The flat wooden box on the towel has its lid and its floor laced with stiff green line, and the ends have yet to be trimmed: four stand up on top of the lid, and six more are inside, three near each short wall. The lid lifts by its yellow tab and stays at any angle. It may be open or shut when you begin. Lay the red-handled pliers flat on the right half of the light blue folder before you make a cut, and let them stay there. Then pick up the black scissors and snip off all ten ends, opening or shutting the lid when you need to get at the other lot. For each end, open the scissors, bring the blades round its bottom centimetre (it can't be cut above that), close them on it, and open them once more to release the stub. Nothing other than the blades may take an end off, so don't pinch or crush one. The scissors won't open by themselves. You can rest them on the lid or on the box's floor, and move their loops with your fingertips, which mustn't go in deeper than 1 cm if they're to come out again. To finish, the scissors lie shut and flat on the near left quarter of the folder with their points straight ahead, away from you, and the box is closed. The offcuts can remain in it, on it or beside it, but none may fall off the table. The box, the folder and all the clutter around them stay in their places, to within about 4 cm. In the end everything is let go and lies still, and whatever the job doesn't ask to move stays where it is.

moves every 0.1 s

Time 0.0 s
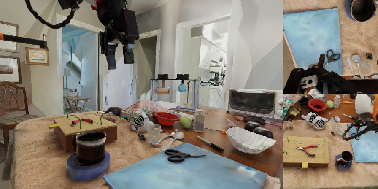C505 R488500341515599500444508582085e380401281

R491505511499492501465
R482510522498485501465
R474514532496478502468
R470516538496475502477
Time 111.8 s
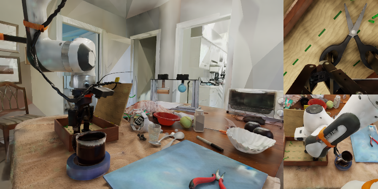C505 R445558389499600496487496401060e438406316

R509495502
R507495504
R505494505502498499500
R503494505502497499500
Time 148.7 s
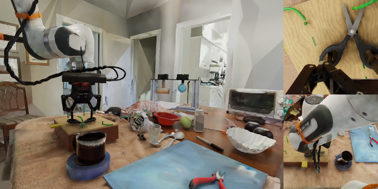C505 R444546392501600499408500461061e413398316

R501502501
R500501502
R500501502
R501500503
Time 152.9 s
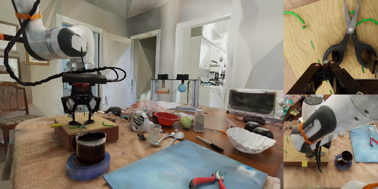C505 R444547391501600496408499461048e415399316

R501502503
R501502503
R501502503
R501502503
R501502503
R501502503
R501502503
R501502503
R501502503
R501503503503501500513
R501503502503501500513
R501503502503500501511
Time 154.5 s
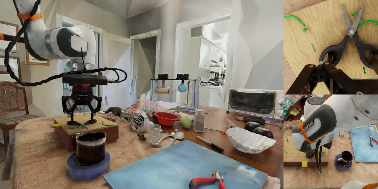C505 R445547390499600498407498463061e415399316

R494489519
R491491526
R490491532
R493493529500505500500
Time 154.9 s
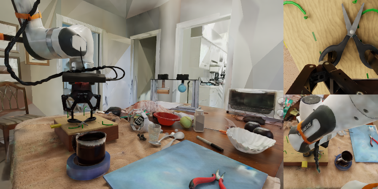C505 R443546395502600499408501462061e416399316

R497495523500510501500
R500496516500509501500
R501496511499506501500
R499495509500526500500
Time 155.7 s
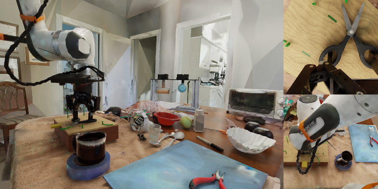C505 R442547397500600498405501531061e422400318

R500490509501556497500
R500489508501557497500
R501489508501561497500
R501489508501549497500
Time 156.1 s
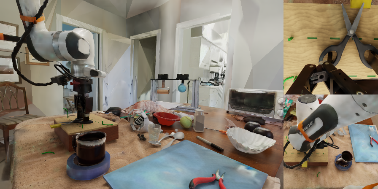C505 R442547398500600497440502580061e421400318

R500489508501553497500
R500489507501558497500
R500489507501548497500
R500489507501553497500
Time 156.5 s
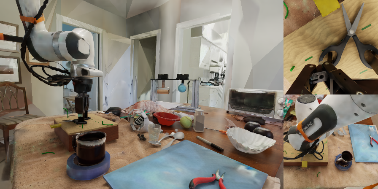C505 R442548398500600497489503599061e421400319

R500489507501559497500
R500489506501548497500
R499489506500553497500
R494489508500538497500
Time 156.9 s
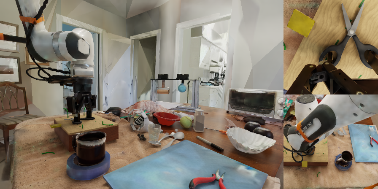C505 R442547398500600498540502592061e420400319

R489489511500525498500
R486489512500511498500
R486490513499505498500
R490490511
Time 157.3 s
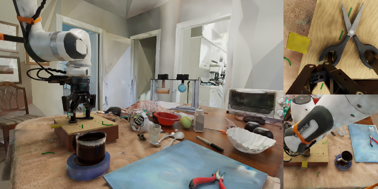C505 R439547400501600498553501585061e419400320

R491491510
R492493510
R491494510
R491495510
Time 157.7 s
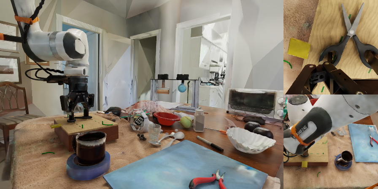C505 R437547401502600498554501584061e419400320

R492498510
R493500510
R495500509
R496499509
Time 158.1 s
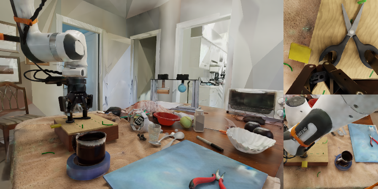C505 R436548402502600498554501584061e420401321

R497497508
R497497508
R497497507
R497497507
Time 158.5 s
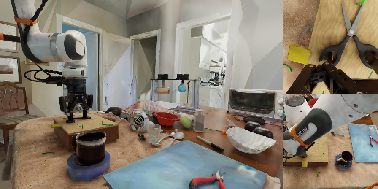C505 R435548403502600498554501584061e420401321

R497497506
R498497505
R500497502
R500498501
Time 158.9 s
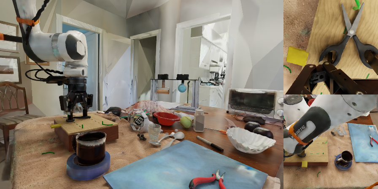C505 R435547404502600497554502584061e421401322

hold
hold
hold
R500499499501500500460
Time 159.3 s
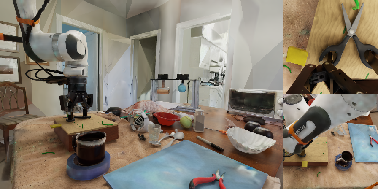C505 R435547404502600497554502584060e421401322

R500498499501500500460
R500498499501500500460
R500498499501500500469
R500498499501500500478
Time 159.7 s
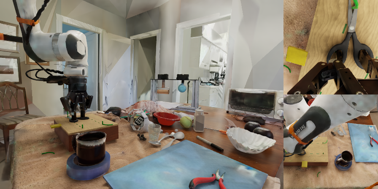C505 R435547404502600497554501584033e421401322

R499499498500500500486
R499499498500500501487
R499499498500500500487
hold
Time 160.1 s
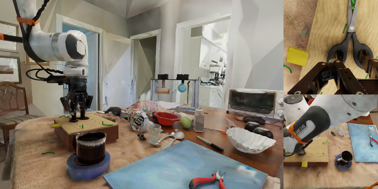C505 R435547404501600497555502584033e421401322

hold
hold
R499501499500499500514
R499503500500499500505
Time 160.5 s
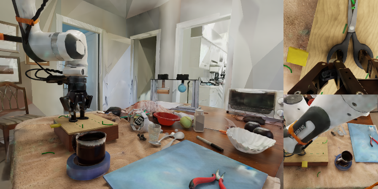C505 R435547404502600497554502584036e420401322

R500503500500499500505
R501503500
R502503501
R503502501
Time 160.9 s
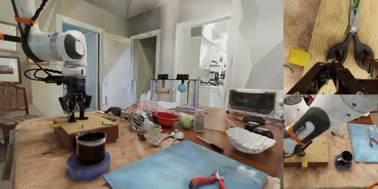C505 R434547404502600497554502584037e420401322

R503502502
R503502502
R503502502
R503502502
R502502502
R501502502
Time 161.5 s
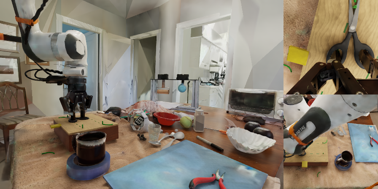C505 R435547404502600497553501585037e420401322

R499502502
R498502502
R498502502
R498502502
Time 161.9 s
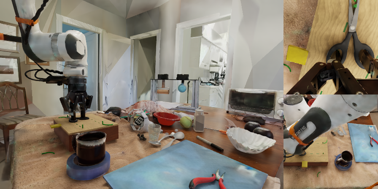C505 R435547404502600497553501585037e421401322

R496503503500501501511
R494503504500501501511
R494503504500501501508
R496502502
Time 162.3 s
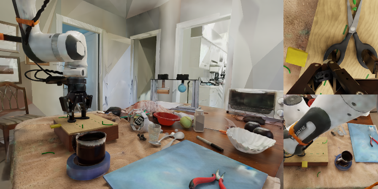C505 R435548404502600497553501585048e421402322

R497502501
R497502501
R497502501
R497502501
R497502501
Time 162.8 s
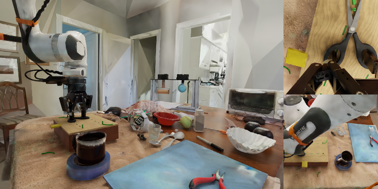C505 R434548405502600498553501585048e421402322

R497502500
R497502500
R497502500
R497502500
R497502500
R497502500
R497502500500500501514
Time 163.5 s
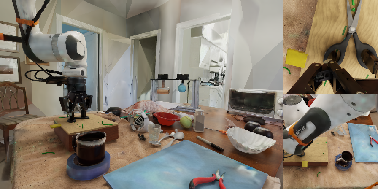C505 R434548405502600498554501584049e421402322

R497503500500500501514
R497503500500500501511
hold
R500494498
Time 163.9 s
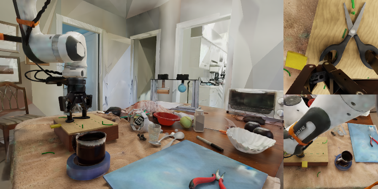C505 R433548405501600498553501584061e422402323

R501487498
R507487493
R515487489
R525486483
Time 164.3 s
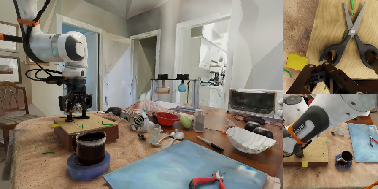C505 R434548405499600498554502584061e422402323

R531486478
R531487475499504497500
R529489473499509496500
R521489478499508496500
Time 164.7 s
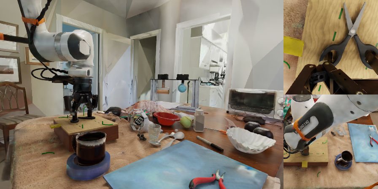C505 R441547401499600498558503581061e422401321

R514489483499505496500
R509489488500518496500
R506489490500533496500
R506489491500544496500
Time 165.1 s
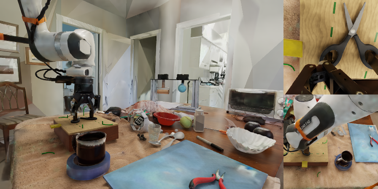C505 R442547400499600498573502569061e421401320

R506489491500549496500
R502489500500535496500
R498489508499521497500
R497489511499510497500
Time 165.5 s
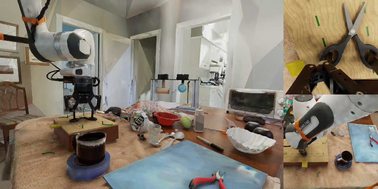C505 R441547401499600498591501541061e421401320

R498490513499505497500
R500492512499503498500
R503494508
R504495507
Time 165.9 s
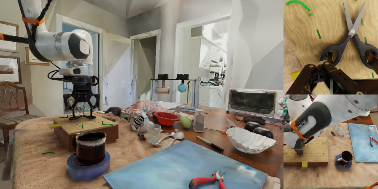C505 R439546405500600499592501538061e422402322

R504496506
R503496507
R503496506
R503497505498500498500e495501506
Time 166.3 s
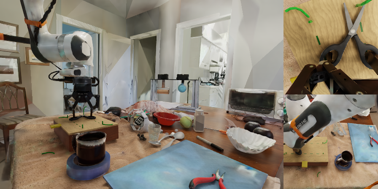C505 R439548407499600499592501538061e424403323

R504499504498500498500e495501506
R504498503498500498500
R503497501
R503497499
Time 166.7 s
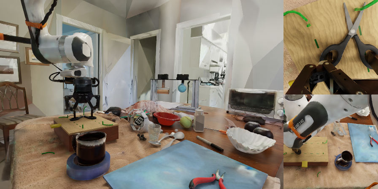C505 R439548408501600498592500538061e423403325

R503497499
R503497499
R503497499
R503497498
R503497498
R503497498
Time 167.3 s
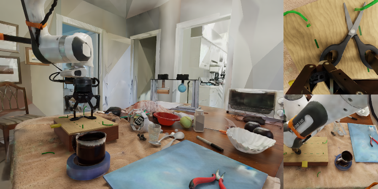C505 R439548408501600498592500538061e423403325

R503497498
R503497499
R502497499
R501497499
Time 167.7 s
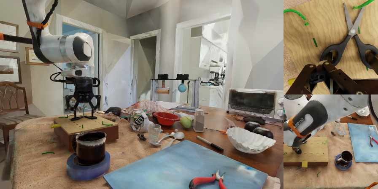C505 R440548408501600497593500538061e423403325

R500498500
R500498500
R500498500
R500498500
R500498500
R500498500
R500498500
R500498500
R500498500
R500498500
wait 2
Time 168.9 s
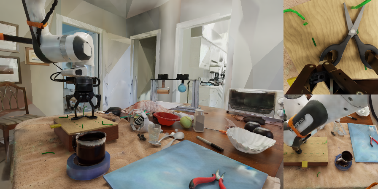C505 R440547408501600497593500538061e423403325

hold
R498500499
R498500499
R499499499500500500460
R499497499500500500460
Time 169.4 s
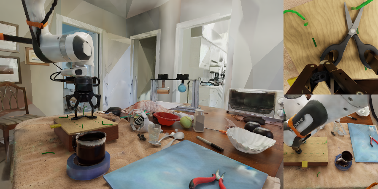C505 R440547408501600497592500538054e423403325

R499498498500500500461
R500498498500500500470
R500499498500500500478
R500500498500500500487
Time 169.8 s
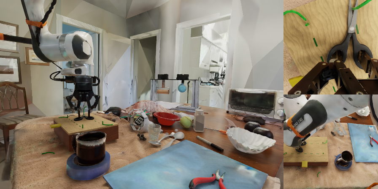C505 R439546408502600497593500538031e422403325

R500500498500500500488
R500500498500500500488
R500500498500500500488
hold
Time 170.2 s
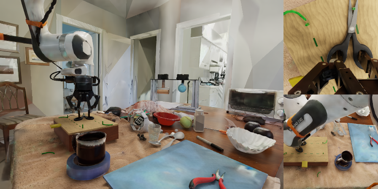C505 R439546408502600497593500538031e422403325

hold
hold
hold
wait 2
R501503499500499500514
